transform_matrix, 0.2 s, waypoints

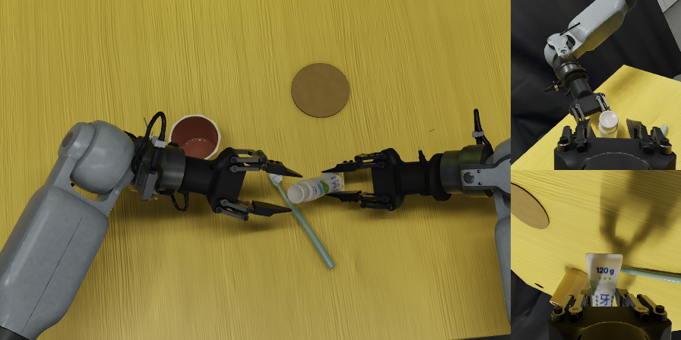R 466 -123 81, 21 82 -53, -91 -3 -40, 35. L 433 -52 171, -17 -91 -38, -74 37 -56, 55. Camera 114 36 1345, 29 -3 -96, -12 -99 0
right matrix: 0.349 -0.914 0.207 0.466 -0.571 -0.033 0.820 -0.123 -0.743 -0.404 -0.534 0.081; gripper: 0.035
left matrix: -0.649 -0.742 -0.168 0.433 -0.191 0.373 -0.908 -0.052 0.736 -0.558 -0.384 0.171; gripper: 0.055

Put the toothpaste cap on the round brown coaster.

right matrix: 0.349 -0.915 0.204 0.467 -0.571 -0.035 0.820 -0.123 -0.743 -0.403 -0.534 0.081; gripper: 0.000
left matrix: -0.646 -0.745 -0.166 0.433 -0.195 0.371 -0.908 -0.061 0.738 -0.554 -0.385 0.166; gripper: 0.054
